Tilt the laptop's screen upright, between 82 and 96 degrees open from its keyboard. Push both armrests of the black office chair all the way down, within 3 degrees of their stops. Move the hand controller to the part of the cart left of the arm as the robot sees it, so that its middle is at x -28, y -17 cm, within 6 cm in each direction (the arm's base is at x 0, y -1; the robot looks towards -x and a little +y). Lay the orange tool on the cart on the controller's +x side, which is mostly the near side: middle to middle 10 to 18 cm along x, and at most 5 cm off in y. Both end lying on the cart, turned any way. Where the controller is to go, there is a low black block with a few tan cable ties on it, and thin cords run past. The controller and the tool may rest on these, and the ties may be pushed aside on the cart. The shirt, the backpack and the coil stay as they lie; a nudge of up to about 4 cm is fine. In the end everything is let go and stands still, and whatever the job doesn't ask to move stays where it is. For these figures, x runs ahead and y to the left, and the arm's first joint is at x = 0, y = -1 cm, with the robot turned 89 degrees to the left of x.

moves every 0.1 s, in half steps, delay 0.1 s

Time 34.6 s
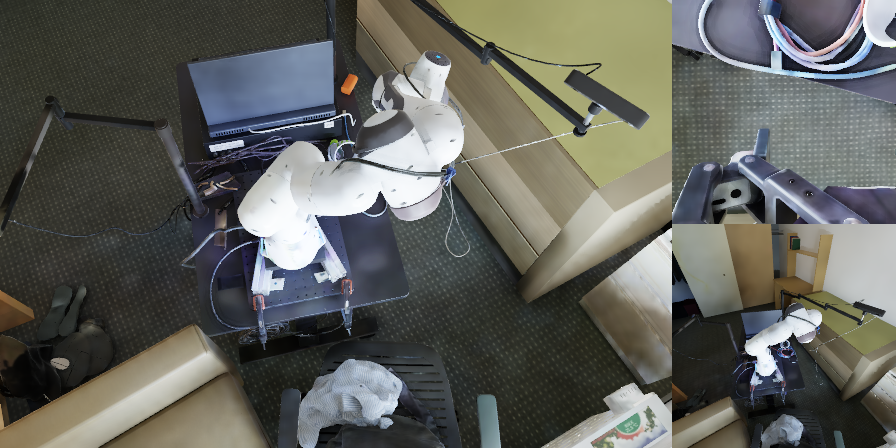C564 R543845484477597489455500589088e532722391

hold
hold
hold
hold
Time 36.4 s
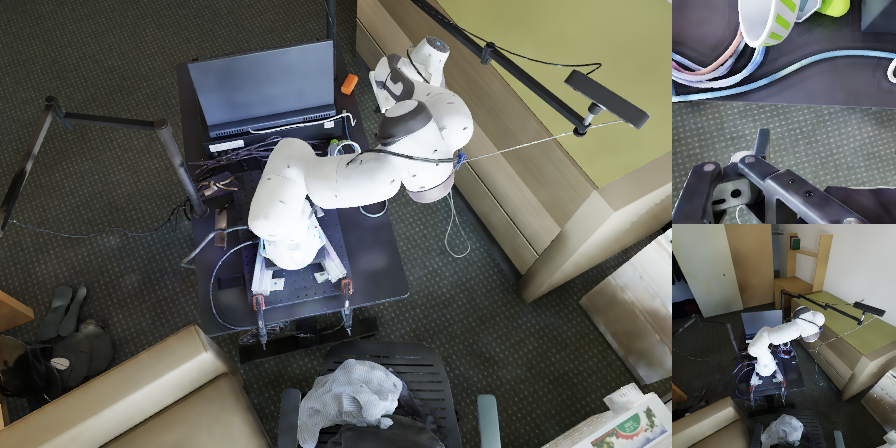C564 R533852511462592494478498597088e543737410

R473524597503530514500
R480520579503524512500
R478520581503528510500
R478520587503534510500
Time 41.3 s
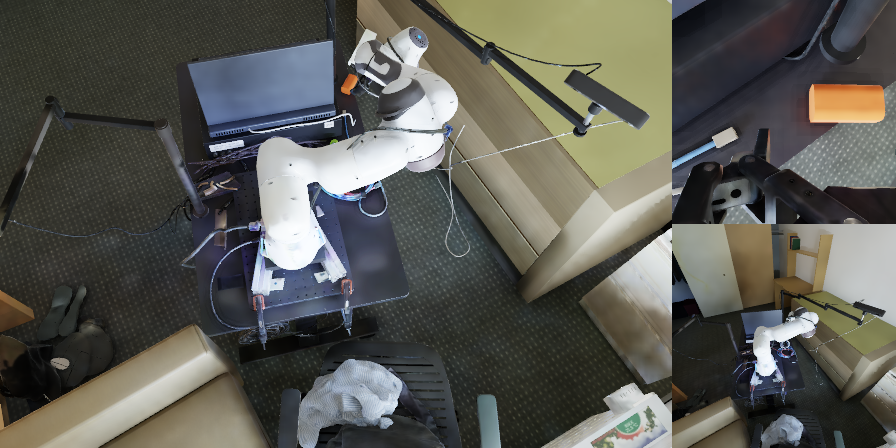C564 R517860560453585525541495591088e543753438

R487540559
R483542555
R481546549500506504500
R482546541502506504500
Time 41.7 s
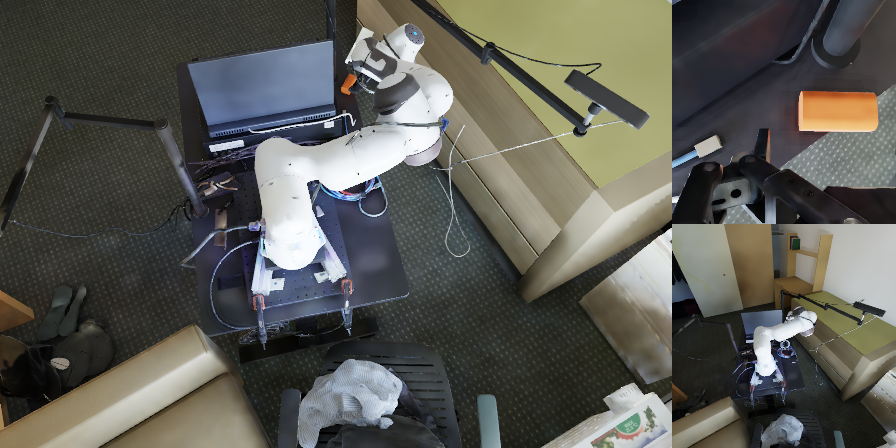C564 R515864565454586524540496592088e542755443

R484544535502508504500
R486542531502508504500
R489534527502506504500
R491530528502506504500
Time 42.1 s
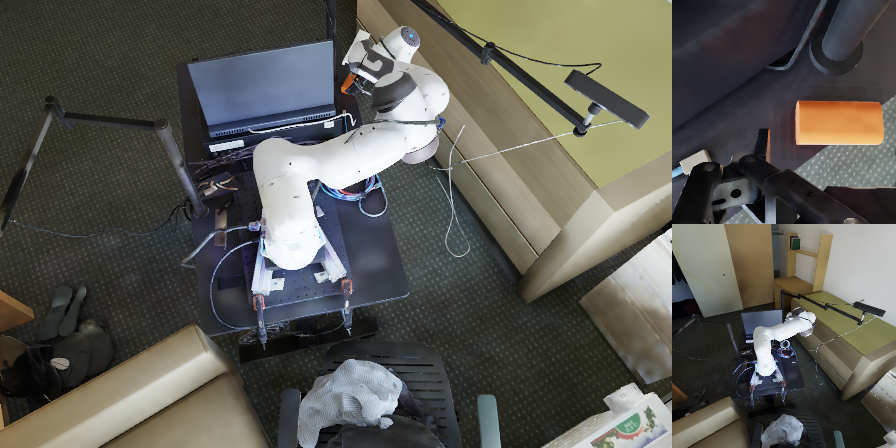C564 R513869566454585524540496591088e541757446

R491528528502506502500
R491530528502506502500
R489532527
R489530525
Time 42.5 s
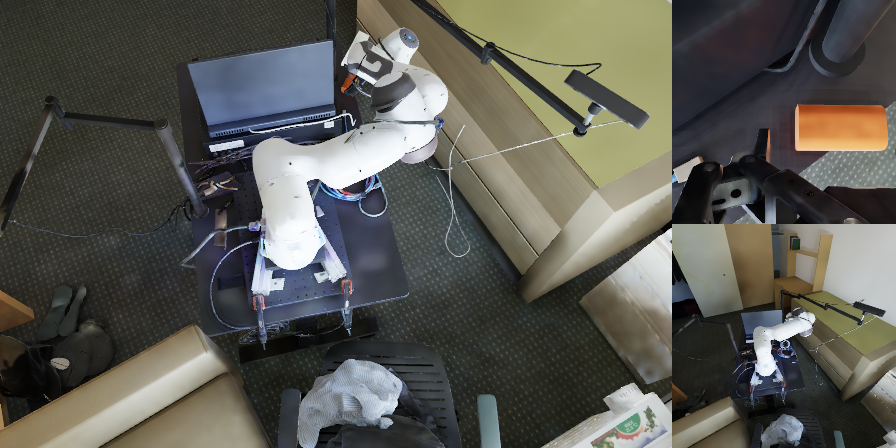C564 R512870567454585524540496591088e541759447

R491526526
R495522524
R497520522
R497518520
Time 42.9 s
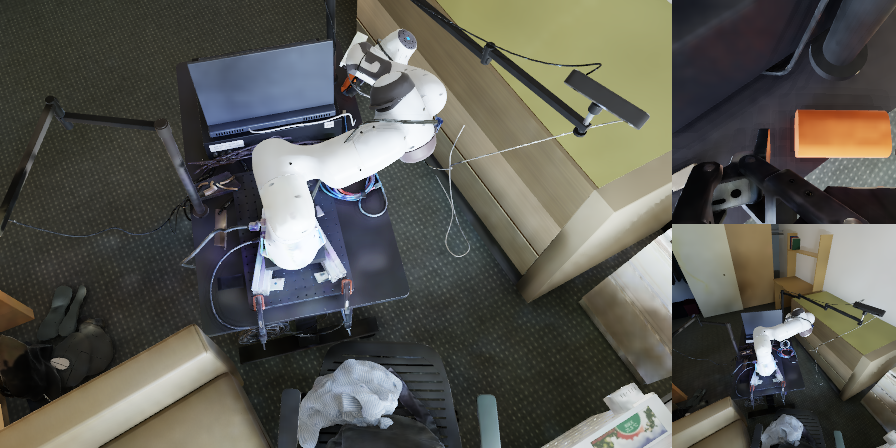C564 R511871568453585524540496591088e540760448

R497518520
R497516518
R497514514
R500508508
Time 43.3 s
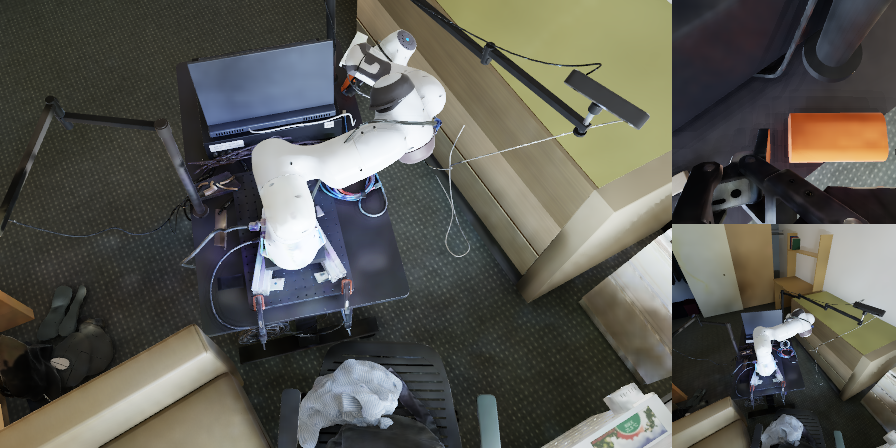C564 R510874570453585526542496590088e540762449

hold
R502496500
R502494498
R500492498
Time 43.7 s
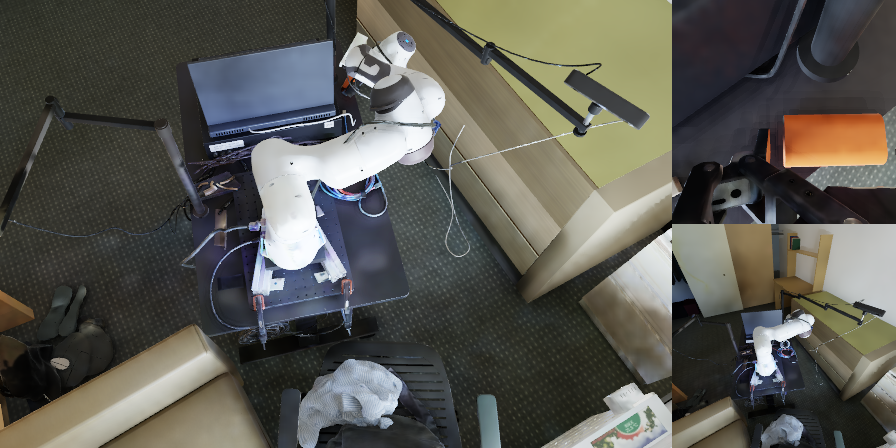C564 R511874571454585526543496590088e540764449

R498494496
R498494496
R498494496
R500496494
R500496494
R500498494
R500498494
R500498494
R500498494
R500498494
R500500494
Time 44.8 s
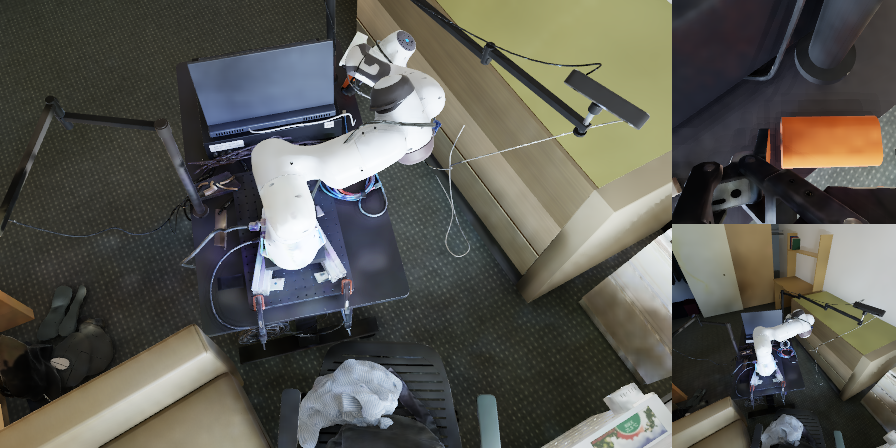C564 R511873571454585526543496590088e540763449

R500500496
hold
hold
hold
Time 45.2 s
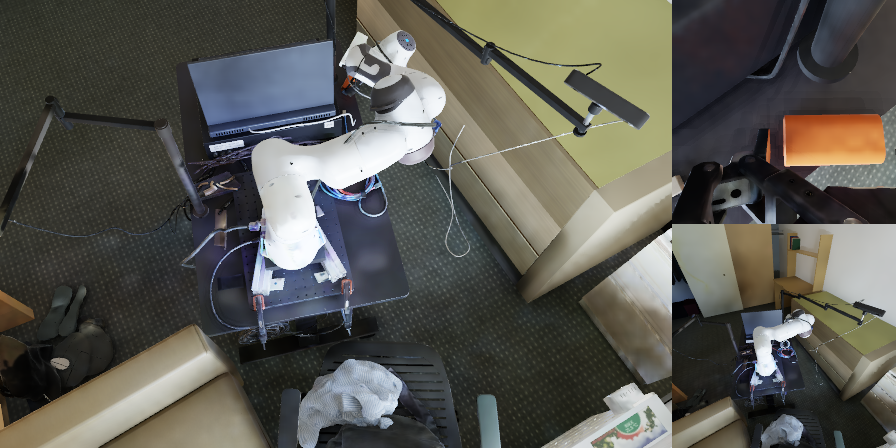C564 R511873570454585526543496590088e540763449

hold
R500500500500500500460
R500500500500500500460
R500500500500500500460
R500500500500500500460
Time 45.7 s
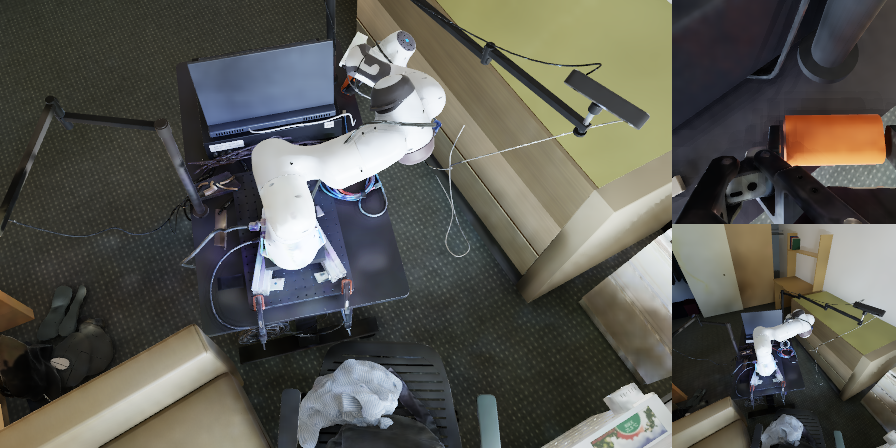C564 R511873570454585526543496590065e540763449

R500500500500500500460
R500500500500500500460
R500500500500500500460
R500500500
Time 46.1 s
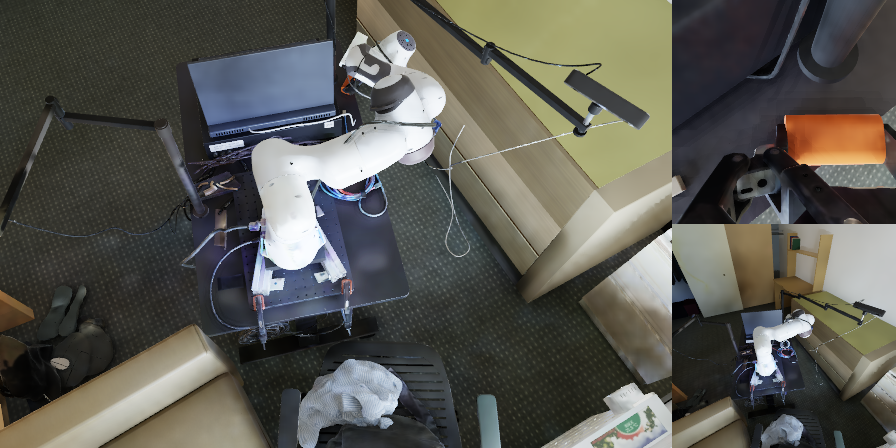C564 R510873570453585525542496591065e540761448

R500500500
R500500500
hold
R494476494500490498490
R489450487500482496490
R492422466502468494490
R499404446502458492490
R520422425505456490490
R537446412505456490490
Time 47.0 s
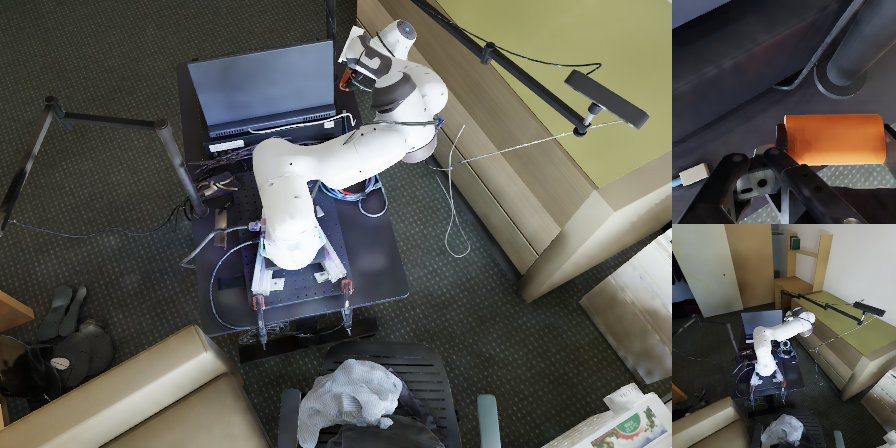C564 R510862565452586518527495596065e541757445

R545470404504458492490
R532486430504468496490
R531488434506470496490
R531486434506468496490
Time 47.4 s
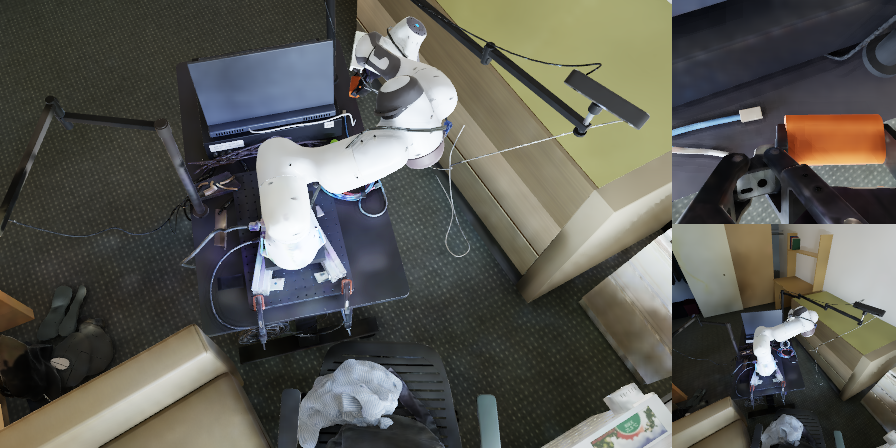C564 R517859551453588510510494599065e544751436

R536482426506464494490
R533480438506470496490
R535476434506468494490
R536476430506466494490
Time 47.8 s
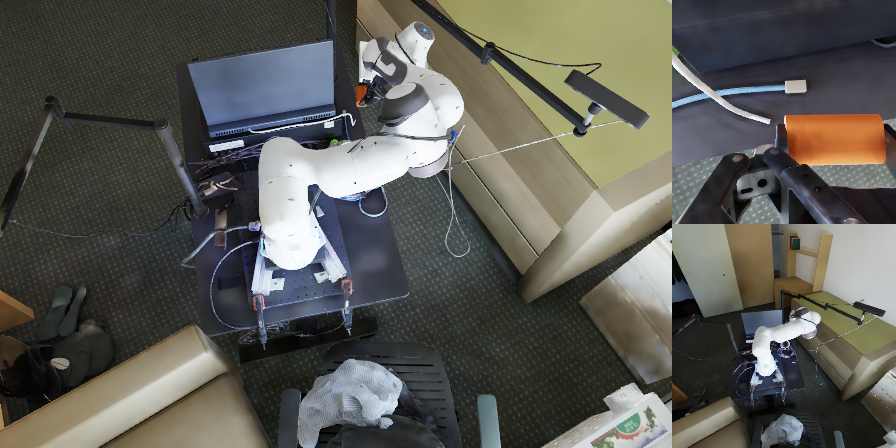C564 R521858542454588505497493600065e545749429

R538474422506462492490
R531478438506470494490
R529476435506468494490
R528474429506464494490
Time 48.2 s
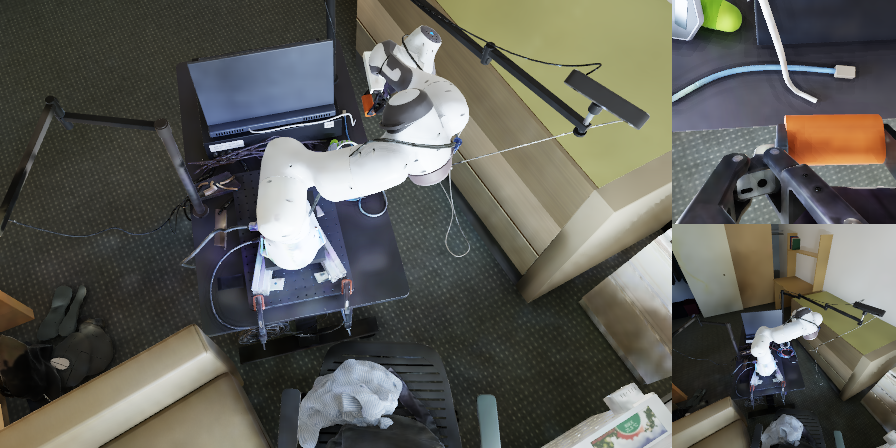C564 R526856530456590499483492598065e546745422

R528472423506460492490
R528468417506456492490
R528464413506454492490
R526466423506458492490
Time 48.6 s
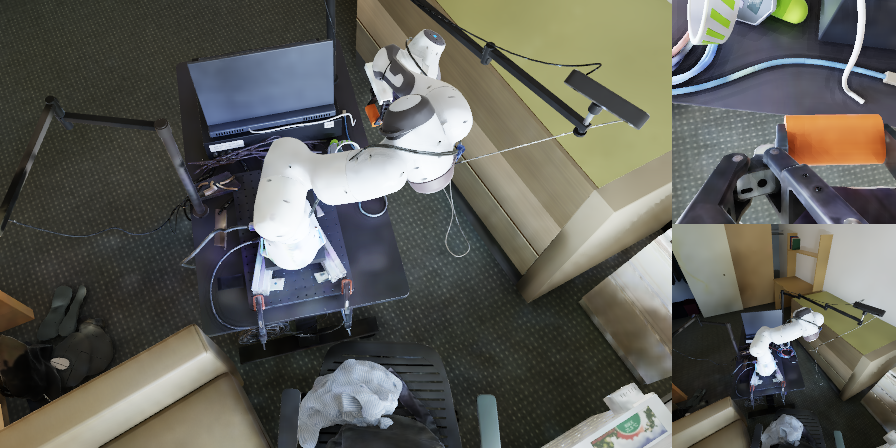C564 R530854518459591492464492593065e545741415

R522464421508456492490
R520464419509454490490
R518466425508458492490
R512464423507456490490
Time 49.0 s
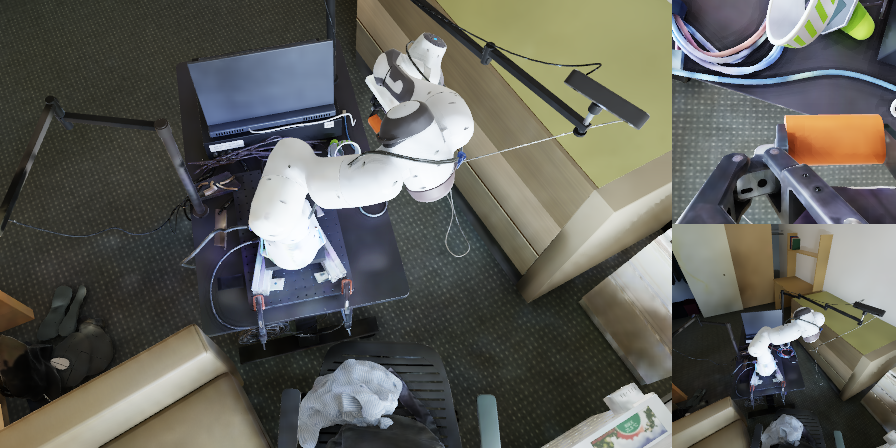C564 R532850505464592486447492584065e543736407

R508462420509452490490
R505466436506458492490
R495464434507454490490
R485464433509448490490
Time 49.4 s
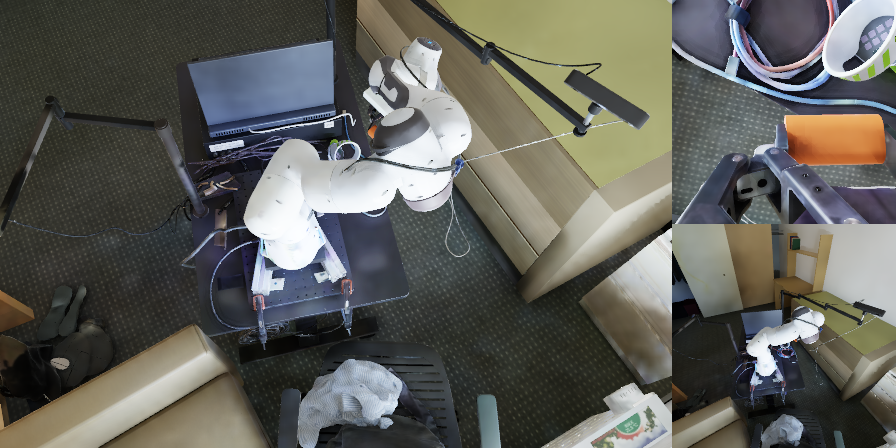C564 R532847493470593481432493573065e539731399

R488470451508458492490
R474470453506458494490
R462472454506456496490
R462472462506458496490
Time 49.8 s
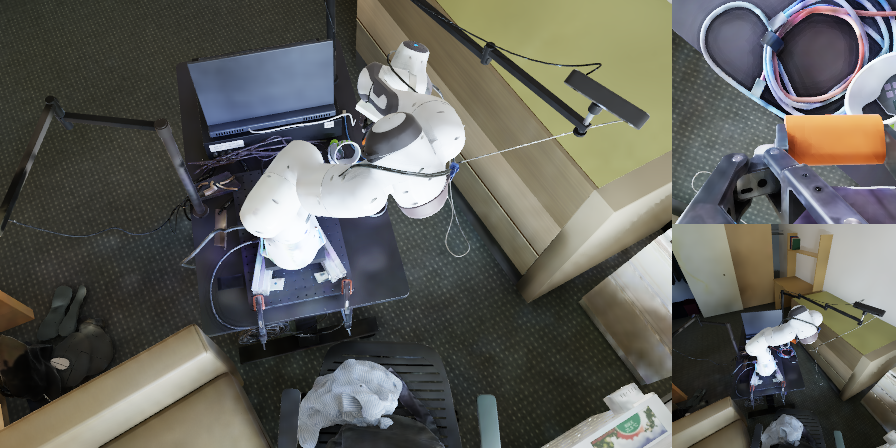C564 R525844482477594475417494556065e535726392

R449472469506458496490
R441474475506458496490
R433474479506456496490
R456478492506468496490
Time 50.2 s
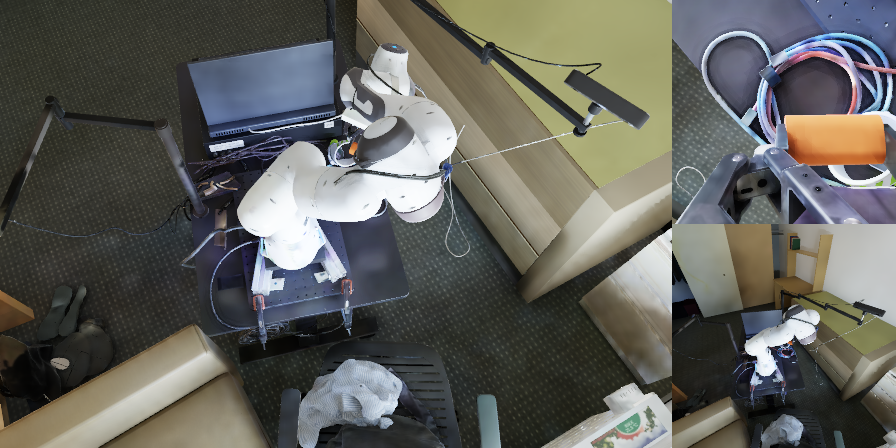C564 R513842476482594471408495540065e532723389

R456480496506468496490
R452482498508466498490
R438482495508460498490
R454482502508468498490
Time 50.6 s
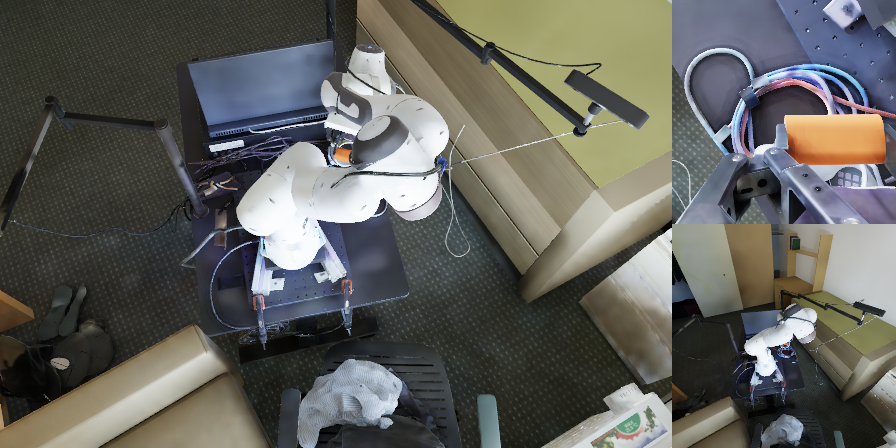C564 R505842472486594469404495528065e531722389

R450486501508468498490
R446488503508466498490
R434490505508462500490
R449490513508468500490
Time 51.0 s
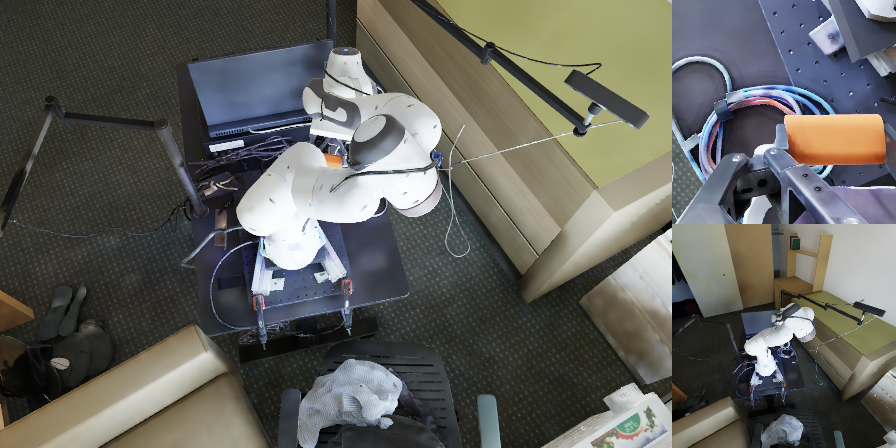C564 R493842467492594466401496512065e530721391

R443494517508468500490
R439498521508468500490
R425502520508466500490
R437500525510470501490
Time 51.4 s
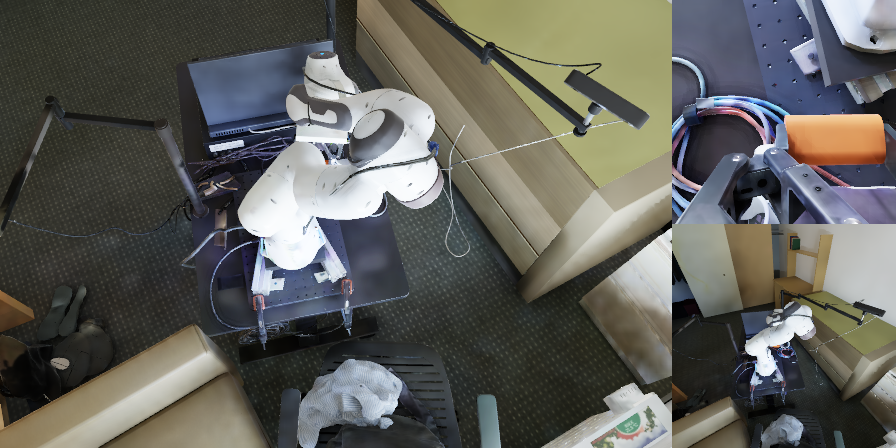C564 R484843464496593463400496499065e531720395

R433506527510470501490e513504559
R426510528512470501490e510502571
R417516526510468501490
R426514528510474503490
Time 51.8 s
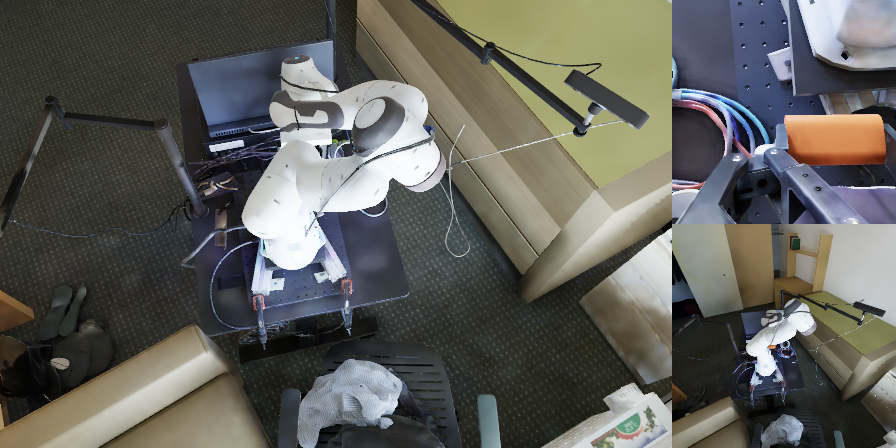C564 R472846461504593463402497483065e532720406

R425516524510474503490
R423518520510472503490
R413520516508468504490
R425516518508472504490e485502591
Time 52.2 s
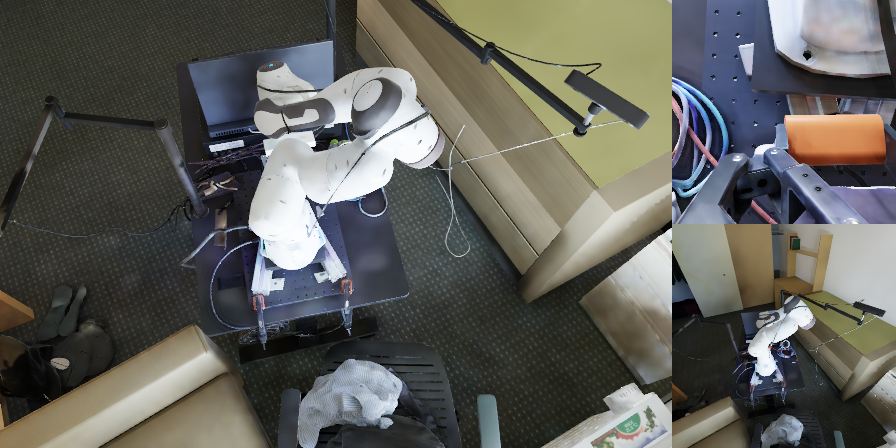C564 R461849458510592463405497469065e531720418

R423516514506476504490e483508595
R417518508504478506490
R408520501502478508490
R419516508501482510490
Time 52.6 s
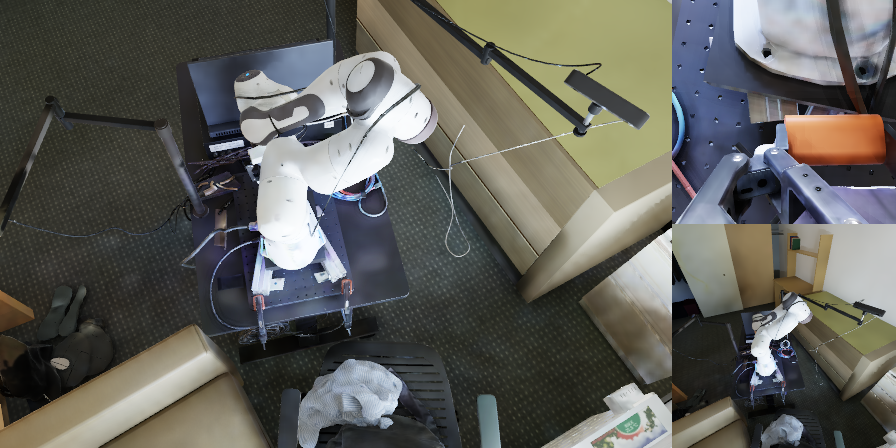C564 R453852453514591462409497460065e528720430

R418514506501482510490
R416514502499482510490
R406516491497480512490
R414512496497484510490e469534589
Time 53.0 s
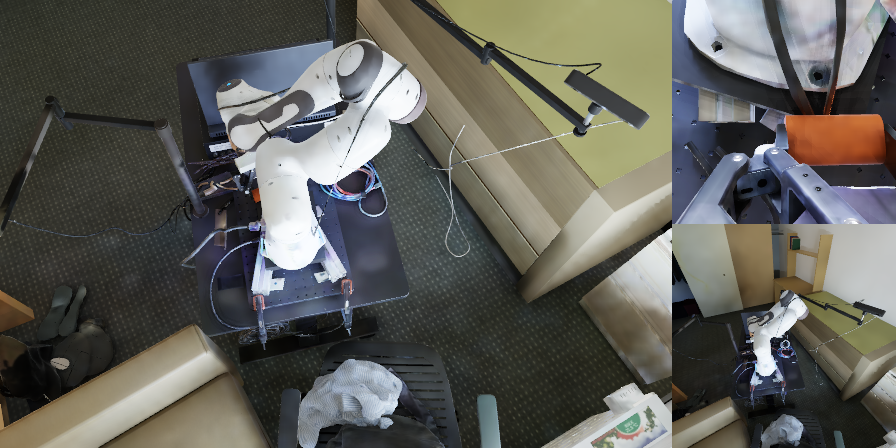C564 R444855446518590460414495450065e522722445

R410516491495482512490e465542594
R405520485493480514490
R403522481491480516490
R413530480495486514490
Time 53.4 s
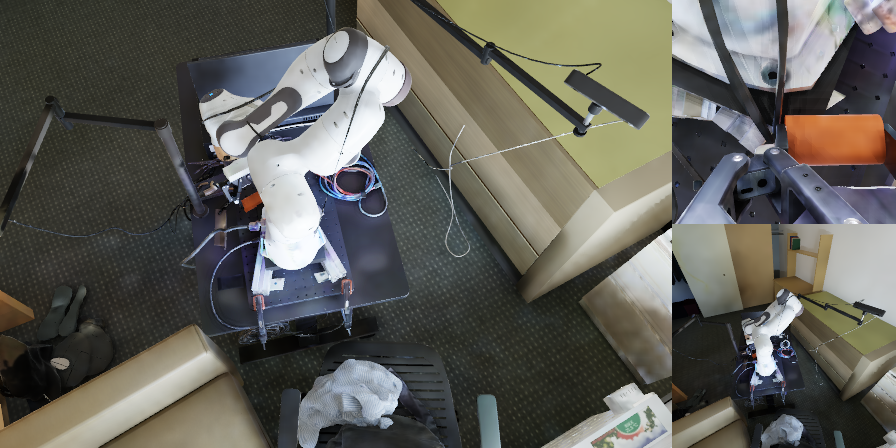C564 R437858441522588458418493443065e516725455

R425536484497492514490
R440530495499498514490
R452528500499500514490
R458528504501502514490
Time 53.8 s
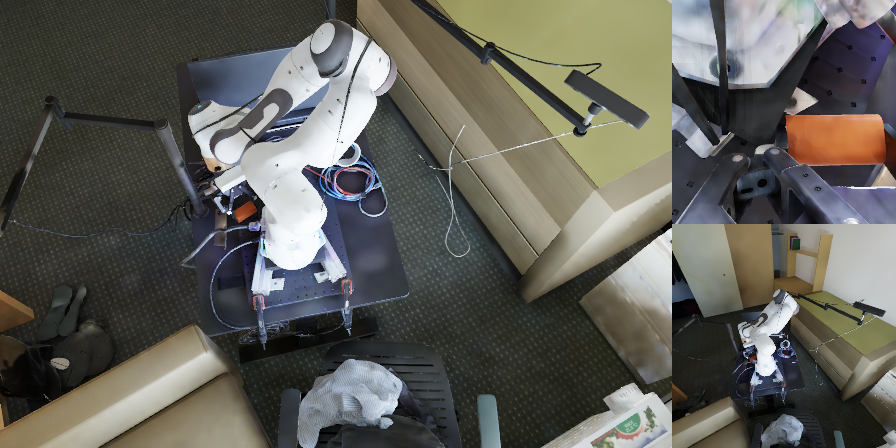C564 R433863436524588458421492440065e510729464

R460528506501502514490
R458524504501500514490e505544528
R458518506501500512490e505542526
R456516506499500512490
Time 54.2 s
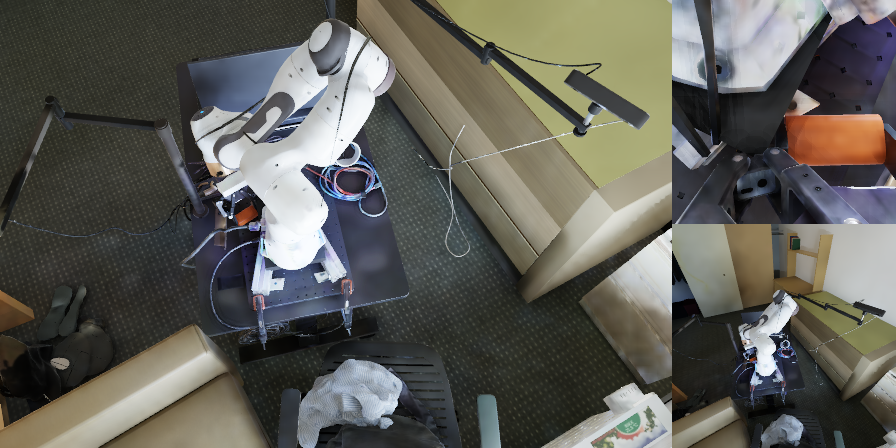C564 R434866435523588458421492440065e510731466

R458516506499500512490
R460518506499500512490
R460518506501500512490
R458514508501500512490
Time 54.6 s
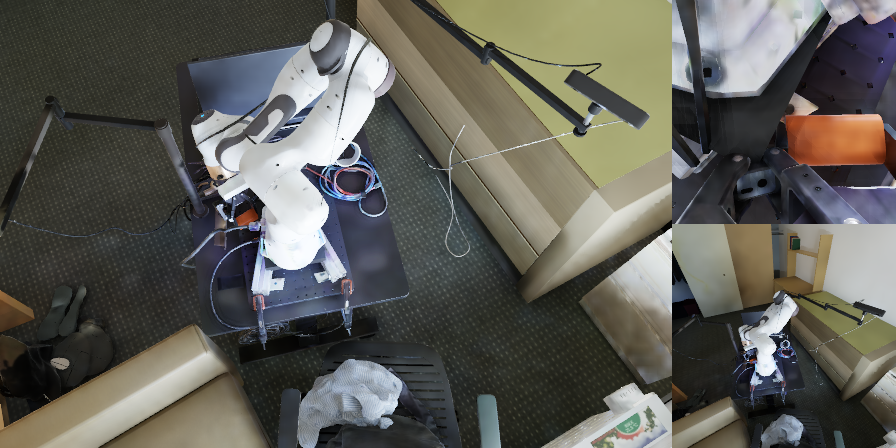C564 R434868434523588458421492440065e510733467

R455510510501500512490
R455506512501500512490
R455504514501500512490
R457504516499500514490
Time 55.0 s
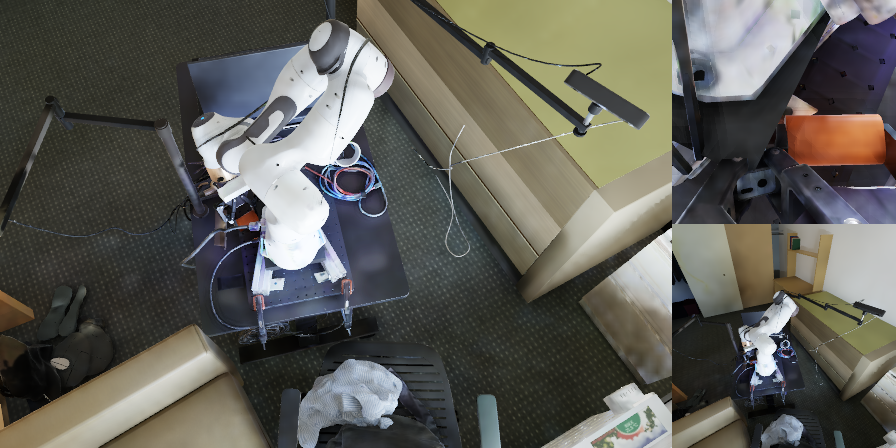C564 R433869433523588458421492440065e510735468

R457504516499502514490
R465504512499500510490
R476502507500500508490
R486502501
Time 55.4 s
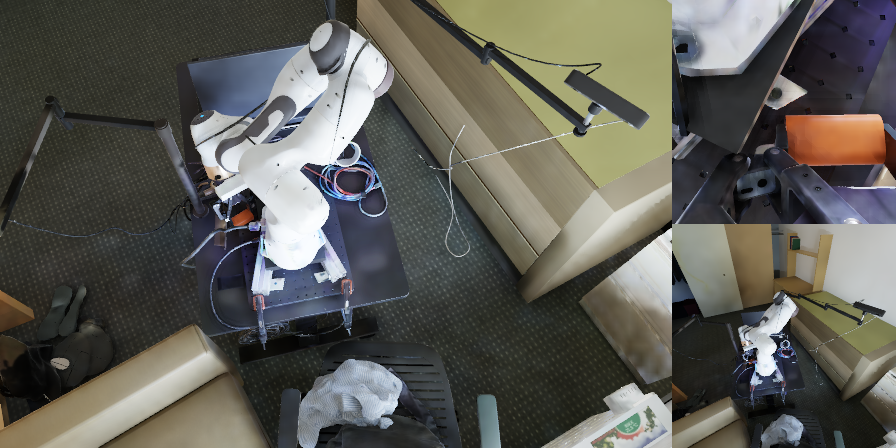C564 R429869435519589459420489440065e510736469

R494500502
hold
hold
R498500502500498502517
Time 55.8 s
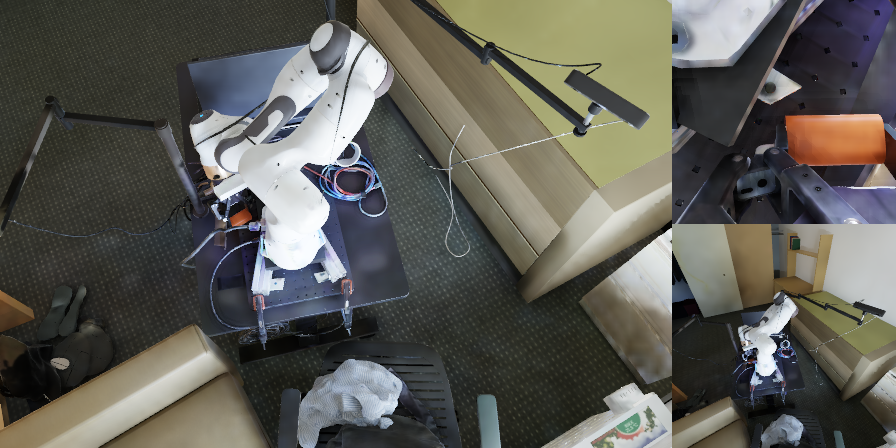C564 R429869435519589458421489440065e510737469

R500500502500498502517
R500500502500498502517
R502500500500500500509
R504500500
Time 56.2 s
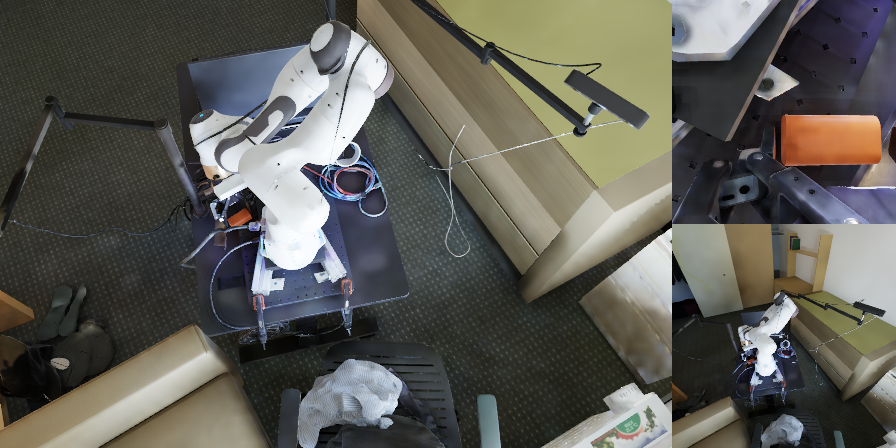C564 R428869435518589458421488440082e510737469

R506500500
R506500500
R504500500
R504500500
R504498500
R504498500
R499474512
R493448524
R506416548502498500477
R526396571502496500477
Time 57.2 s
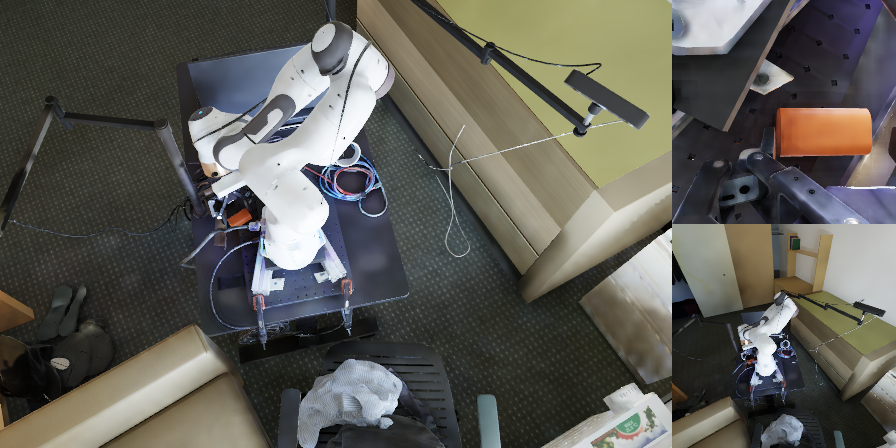C564 R425863439516590459421486440072e514734464

R558412577504494502480
R581436570506494502491
R591456559506494504500
R571470530e562490415
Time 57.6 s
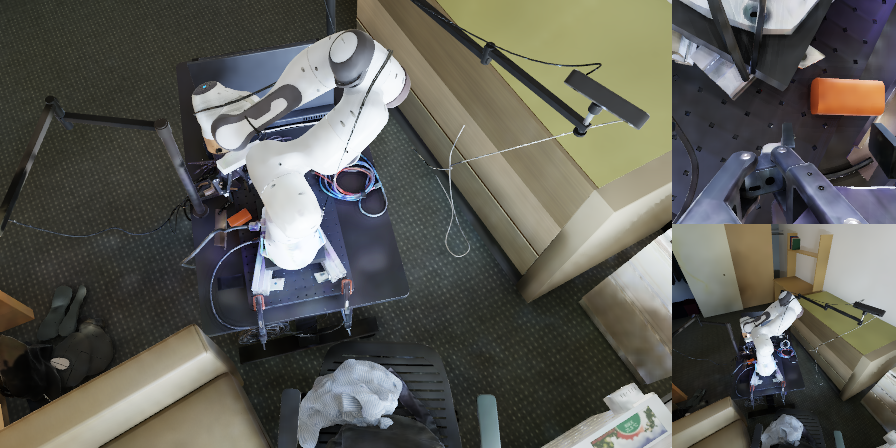C564 R434853452513592463423486438058e523729452

R569472526502496502500e558498417
R568472532504494504500
R574470542506492506500
R558474533504494504500
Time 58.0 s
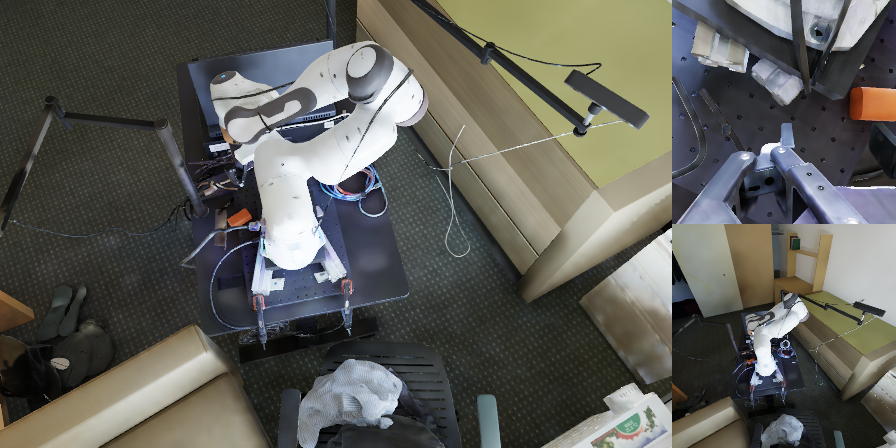C564 R444850458512593465425485436058e530728439

R563474529504492508500
R567474529503490510500
R576472532503488512500
R584470532503482516500
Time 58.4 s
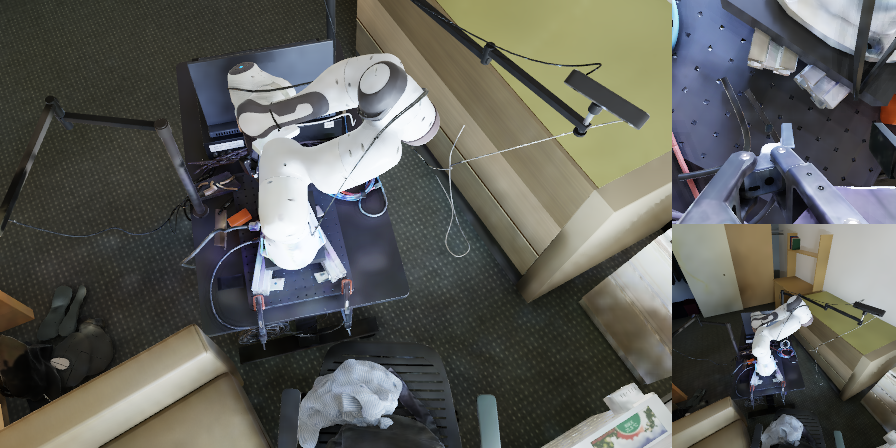C564 R454848463509594467429483432058e536729426

R589470531501476522500
R581472526501476522500e550560382
R581472524501476524500e544564384
R583470524501474524500
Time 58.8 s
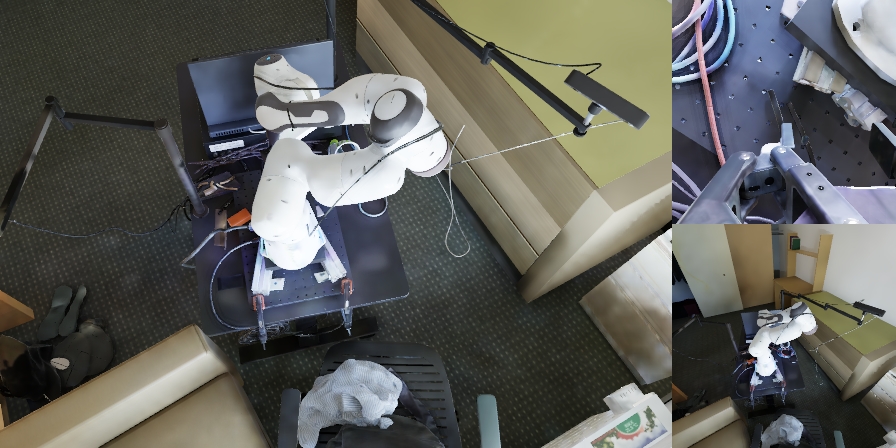C564 R466845466504594467438476425058e541733412

R583470526501474524500
R587472530503472526500
R588472533503470526500
R579476530501472524500
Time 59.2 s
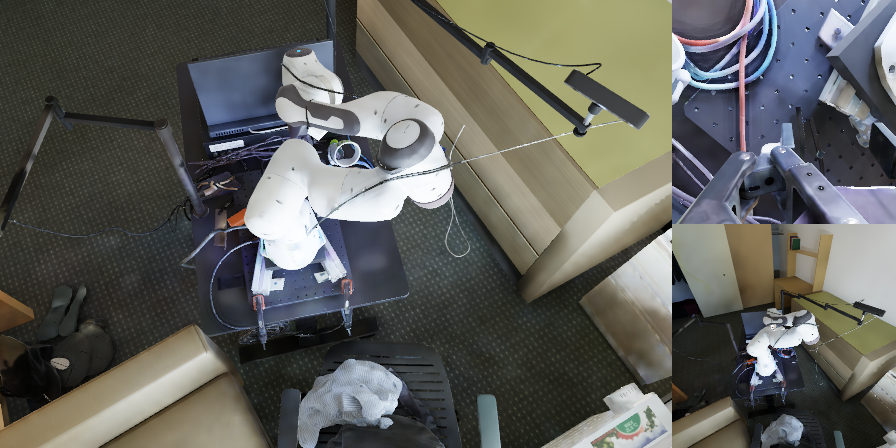C564 R480842471495595468455469416058e544739398

R578478534501470526500
R578482538501468528500
R562486531499474524500
R562490537501474526500
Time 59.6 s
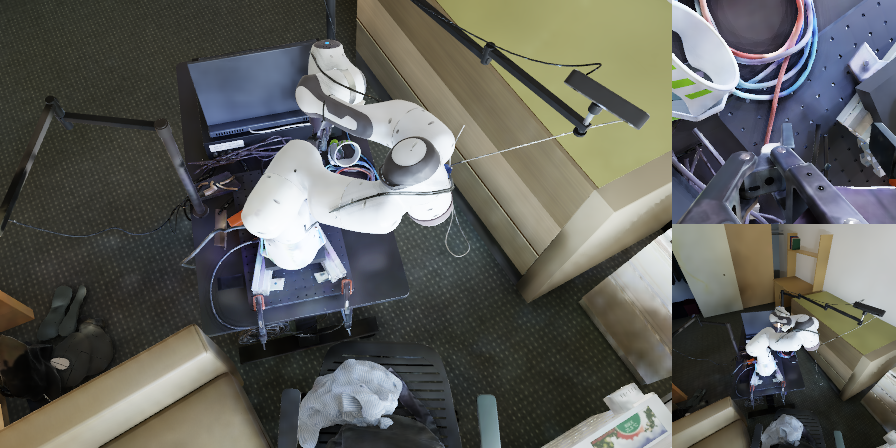C564 R491841476491594468470467411058e545744393

R564492541503470528500
R554492535503474524500
R556494543503472526500
R556496549503470528500
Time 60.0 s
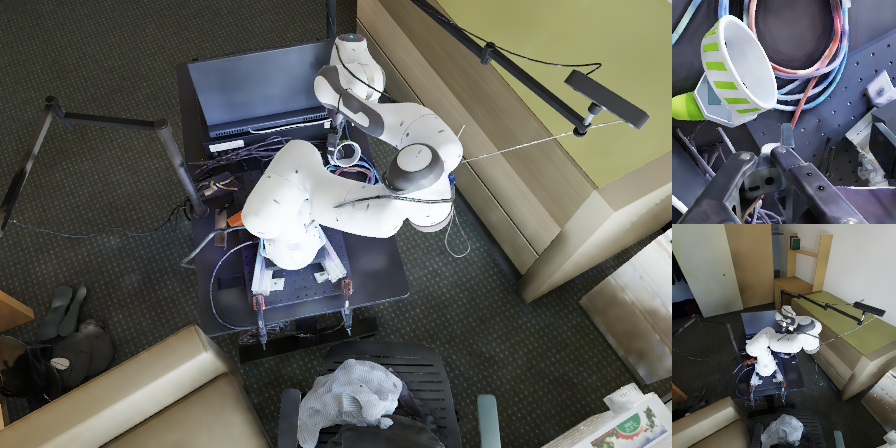C564 R501841482484594469489467406058e547749393

R544498544501474524500
R538500544501474524500
R530500542501476522500
R526500539501478520500
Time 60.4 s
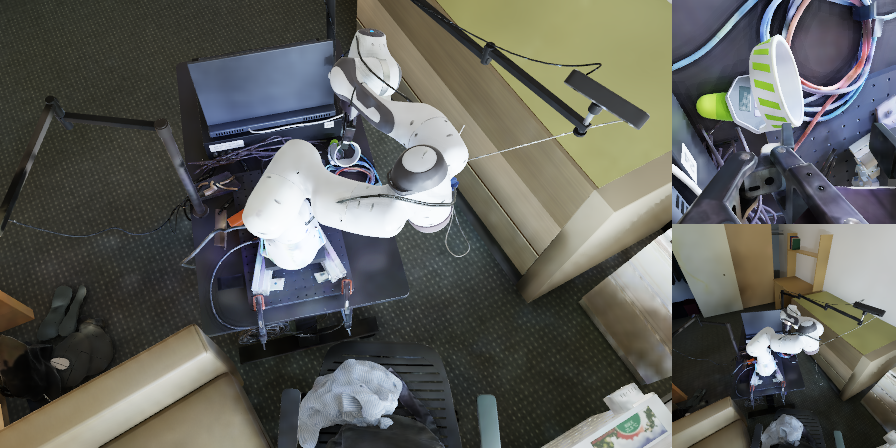C564 R507842488480593470502469405058e548752395

R524500533499480518500
R517498523499486516500
R513498519497488514500
R511496515497490514500
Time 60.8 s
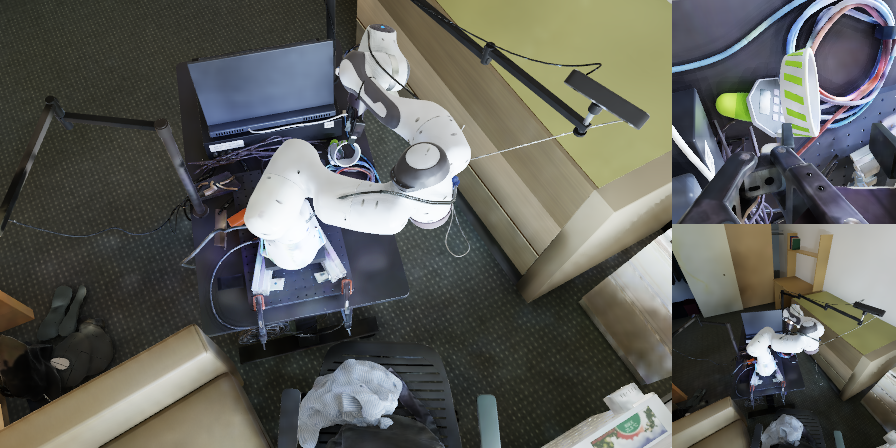C564 R511842493477592469512472405058e549755399

R509496514497490512500
R509496514497490512500
R507496512497490512500
R507496512497490512500
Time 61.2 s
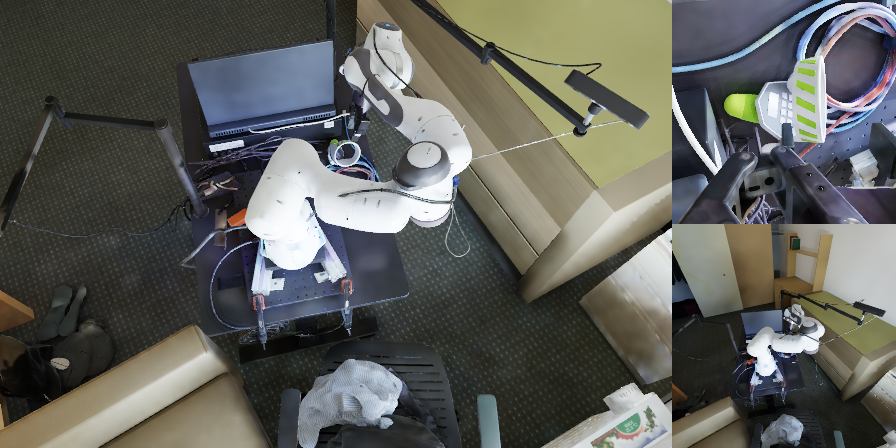C564 R513843495475592469518473405058e550757401

R506494508495494510500
R502494504496496508500
R498492500496498508500
R496492498496498506500
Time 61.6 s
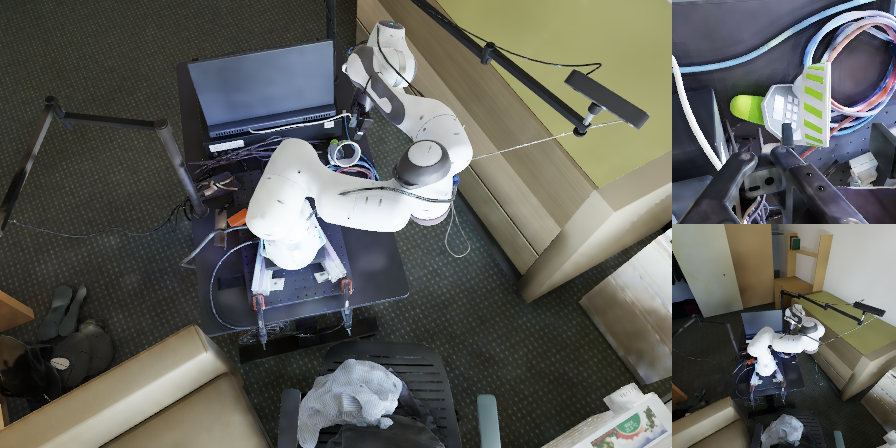C564 R514843497474592469520474406058e550758402

R496492496496498506500
R496492496496498506500
R496492498496500506500
R498494500
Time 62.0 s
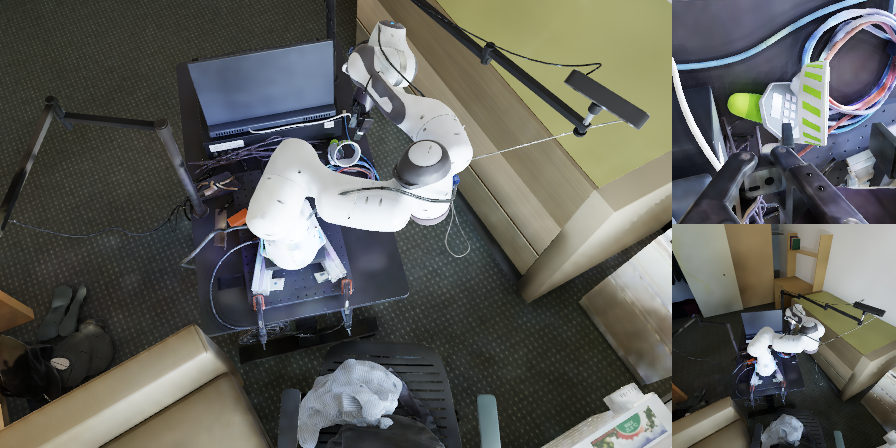C564 R514843496473590467521473406058e550759403

R498496500
hold
hold
hold
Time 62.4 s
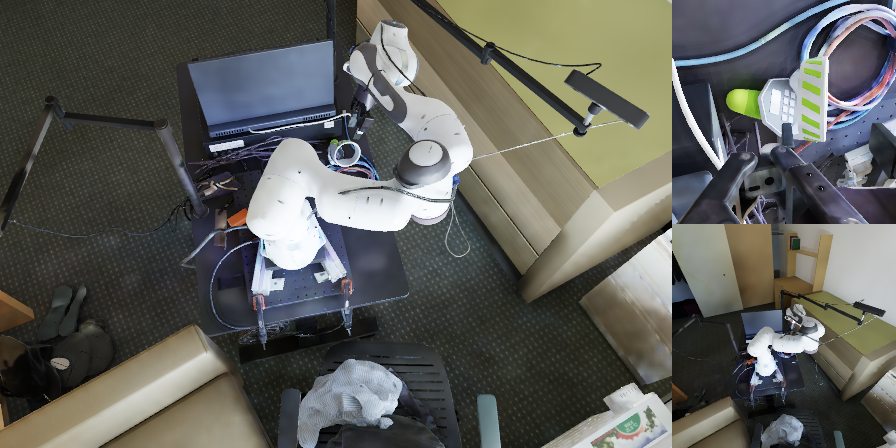C564 R513843496472590467521472406058e550759403

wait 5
R498518498500498500500
R496536498
R496536498
R492546500
R492548502
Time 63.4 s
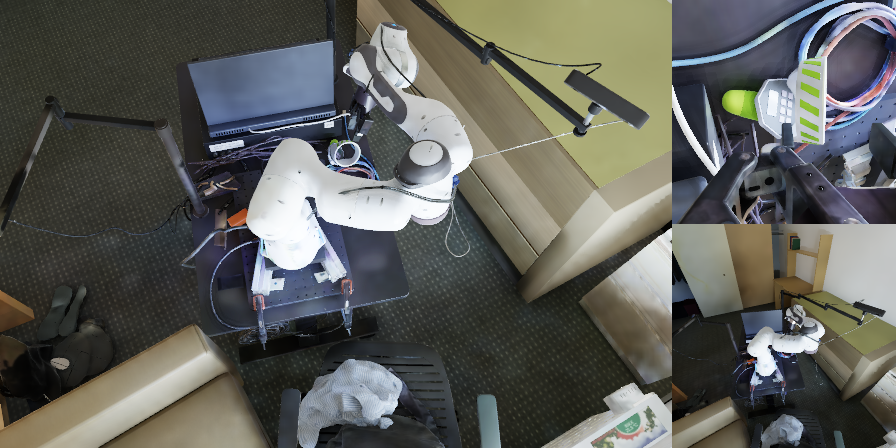C564 R513845495471589465522471407058e551760403

R492548504504498496500
R492546506506498496500e500502504
R492540508506498496500e500496504
R494536508506498496500
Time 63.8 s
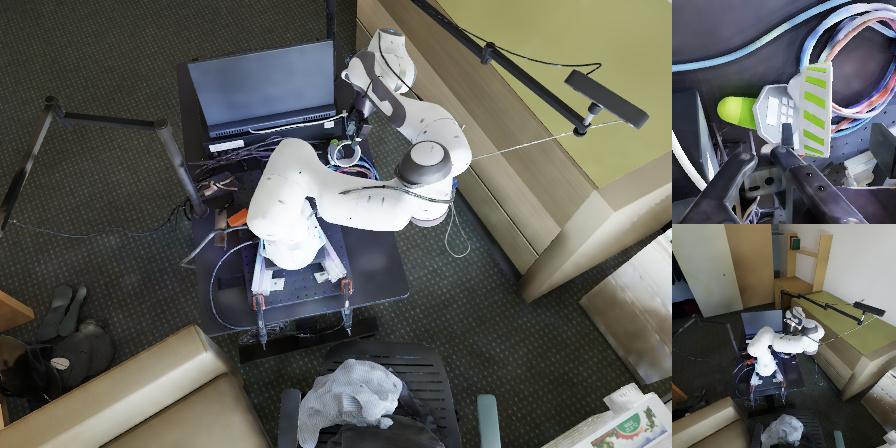C564 R511850494471589464523470407058e551762404

R496532506506498496500
R498532504506498496500
R498532504506500496500
R498530504508500496500
